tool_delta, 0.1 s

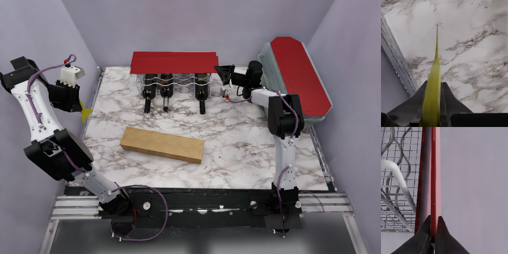R 124 683 702, -96 1 29, -2 -100 -3, 3. L -435 625 441, 22 84 50, 92 0 -40, 7. Camera 852, 0 87 49, 100 0 0

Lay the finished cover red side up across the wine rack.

R500484502503498503497 L500500500500500500493
